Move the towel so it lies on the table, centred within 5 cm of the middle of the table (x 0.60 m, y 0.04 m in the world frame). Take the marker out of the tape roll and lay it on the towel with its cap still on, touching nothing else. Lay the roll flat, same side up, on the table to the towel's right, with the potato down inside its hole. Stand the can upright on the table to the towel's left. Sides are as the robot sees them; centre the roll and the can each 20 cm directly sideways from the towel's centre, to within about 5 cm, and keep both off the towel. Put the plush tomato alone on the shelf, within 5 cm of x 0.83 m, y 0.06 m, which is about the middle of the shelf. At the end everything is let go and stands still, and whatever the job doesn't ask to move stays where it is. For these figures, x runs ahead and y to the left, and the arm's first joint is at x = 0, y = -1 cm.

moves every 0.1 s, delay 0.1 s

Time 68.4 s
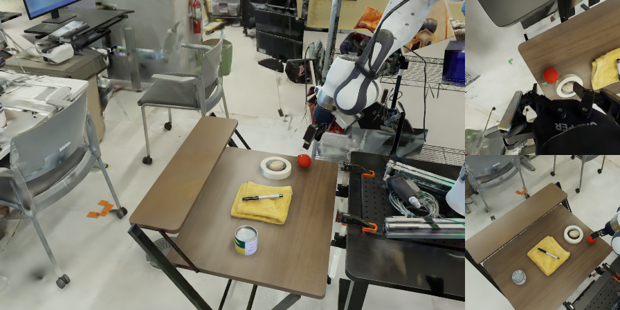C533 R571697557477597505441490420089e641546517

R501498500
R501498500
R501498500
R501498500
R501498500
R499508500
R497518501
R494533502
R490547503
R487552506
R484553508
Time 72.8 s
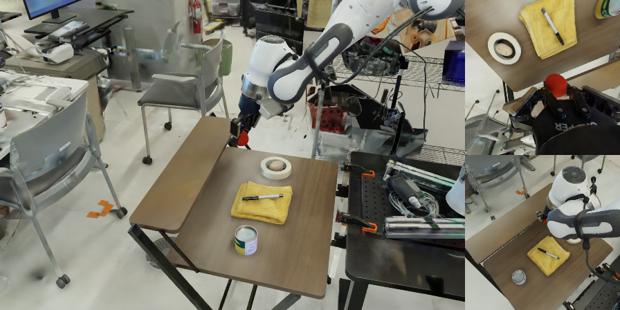C533 R502673528475597504443488419044e616553497

R425503482501502497490
R434507487502502497490
R440510491502502497490
R451513496503502498490
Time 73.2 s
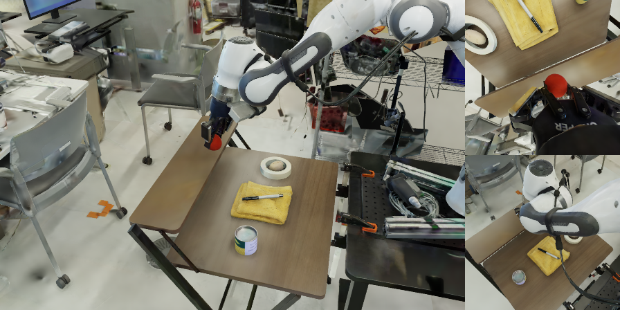C533 R482672518475597502443488419044e606565493

R460515499503502498490
R473521504503502498490
R483527506502503497490
R492527509502503497490
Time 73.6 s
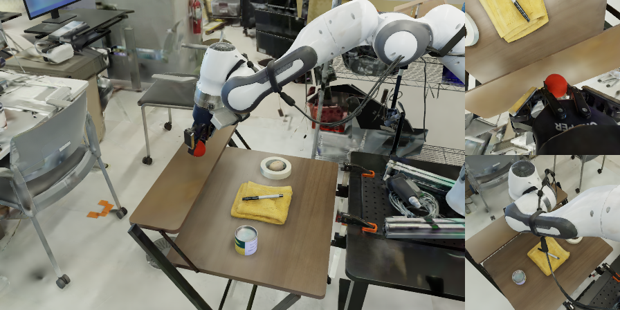C533 R471675513475597503443488419044e599577491

R497524510502503498490
R500518510503502498490
R501513510503502498490
R500507509503502499490
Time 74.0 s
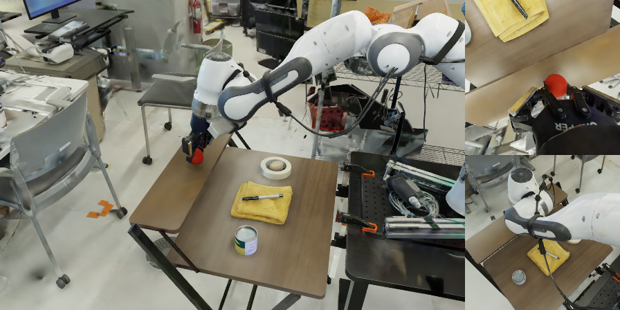C533 R470682514476597502443488419044e597583491

R500504509503502499490
R500503509503502499490
R500502509503502499490
R500503509503502499490
R501503509503502499490
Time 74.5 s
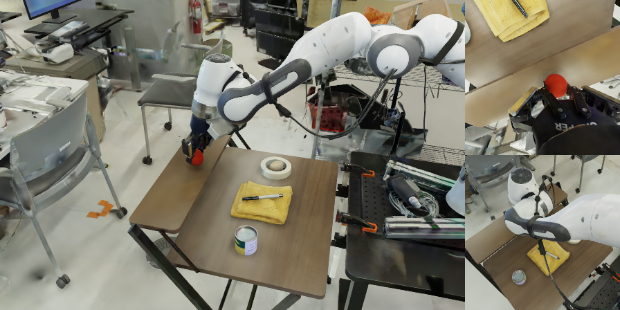C533 R469683514476597503442488419044e597584491

R501503507
R501503505
R500501502
hold
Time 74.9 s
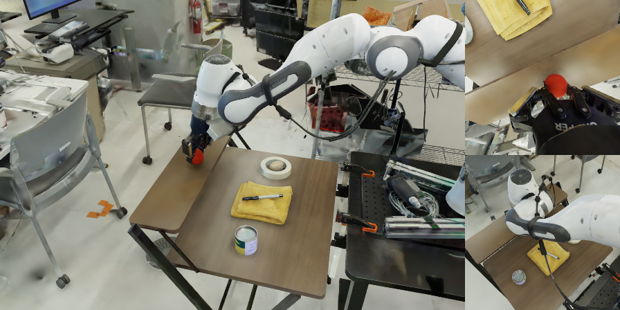C533 R469683516477597505441490420044e597584491

hold
hold
R502500500
R502500500
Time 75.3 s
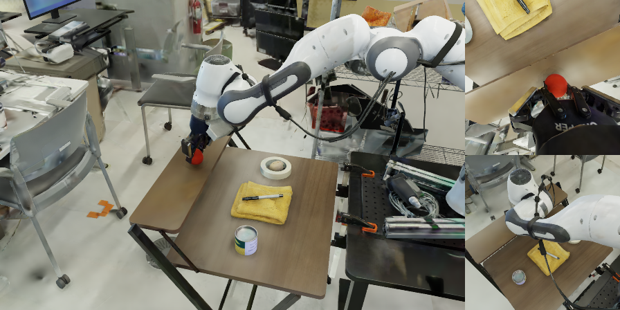C533 R469683516477597506441491420044e597585491

hold
hold
R501499500499500500536
R501499500499500500536
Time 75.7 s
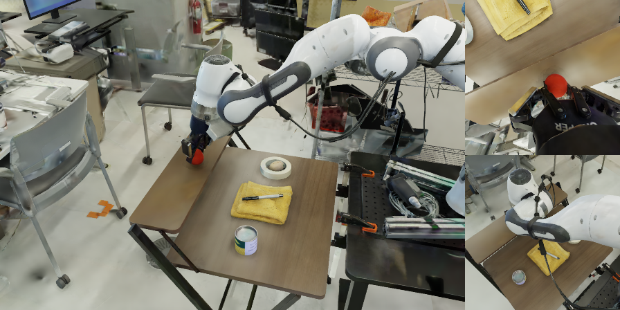C533 R469684516477597506441491420044e597585491

R501499500499500500536
R501499500499500500529
R501499500499500500519
R501499500499500500510
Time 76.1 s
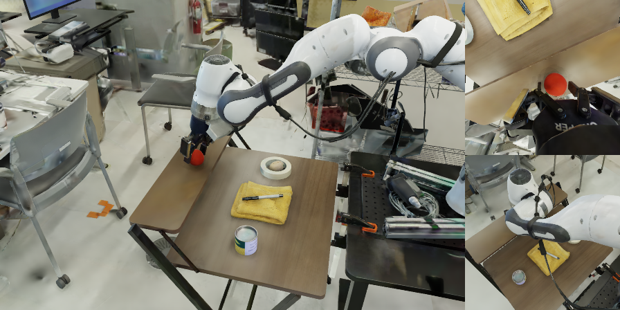C533 R469684516477597506441491420075e597585491

R501491499
R502482498
R504467497
R507455496
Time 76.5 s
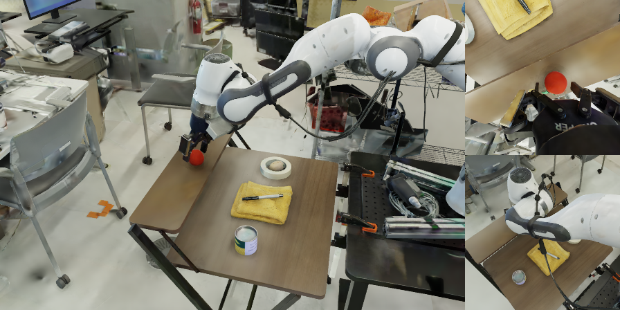C533 R469682517477597506441491420080e597584491

R509451495
R512452493
R514462492
R514472492
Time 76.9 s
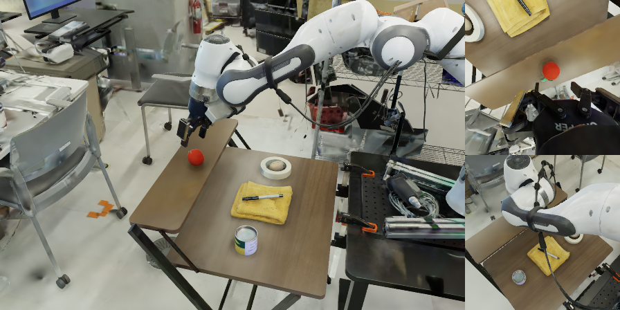C533 R469668517476597507441491420080e599578490

R512485492
R511494492
R509500492
R508502492
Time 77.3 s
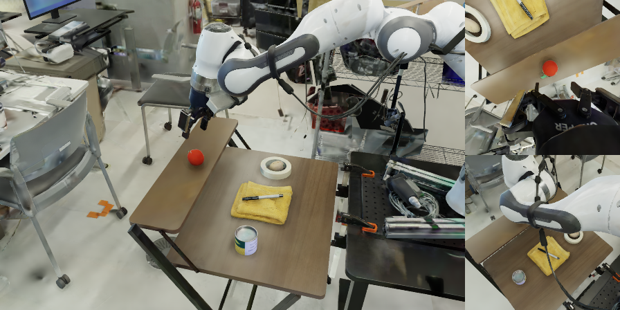C533 R470662517477597507441492420080e600573490

R507501493
R506500493
R505498494
R503498496
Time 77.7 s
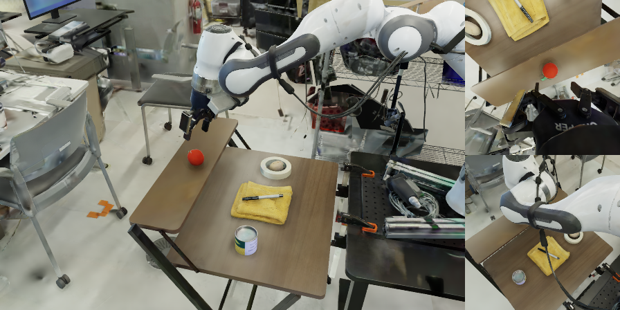C533 R471663516478597506441491420080e601572490

R501498498
hold
hold
R498502501
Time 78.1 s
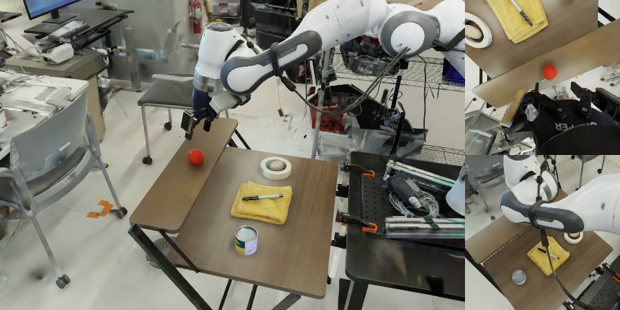C533 R473662515478597505440490420080e602571490

R498502501
R498501501
hold
hold
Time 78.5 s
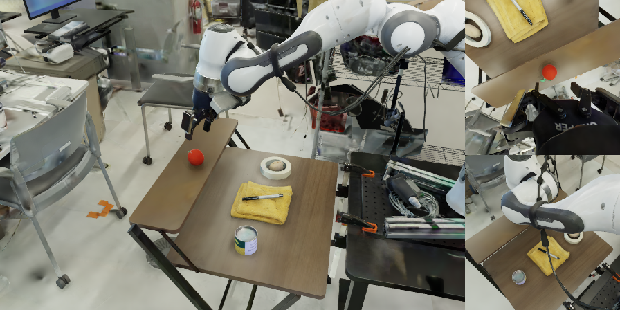C533 R472662515477597505441490420080e602570490

hold
hold
hold
hold
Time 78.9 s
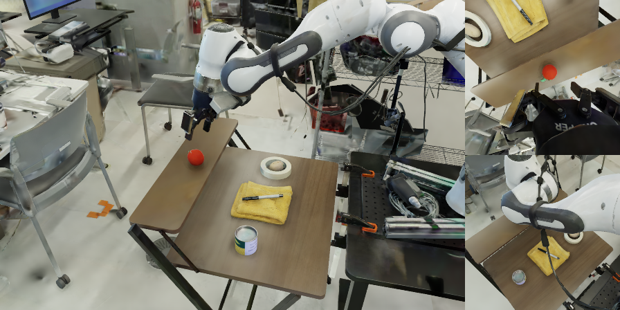C533 R472662515477597505441490420080e602570490

hold
hold
hold
hold
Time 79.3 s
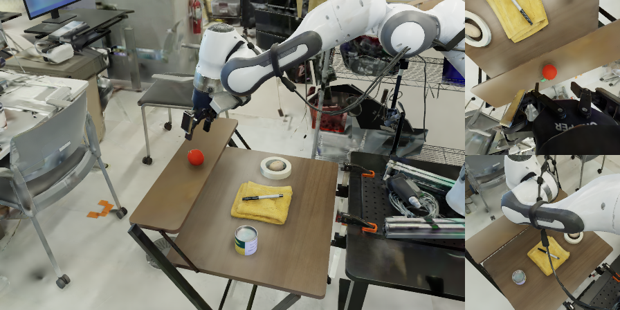C533 R472662515477597505441490420080e602570490

hold
hold
hold
hold
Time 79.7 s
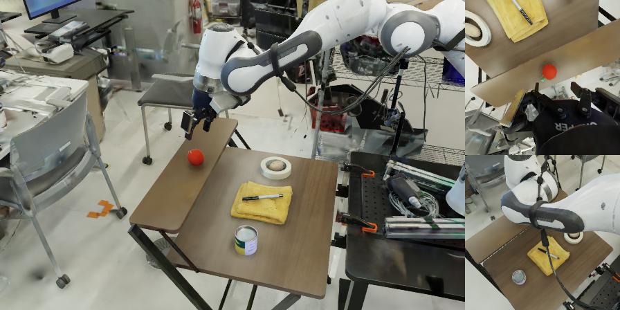C533 R472662515477597505441490420080e602570490

done
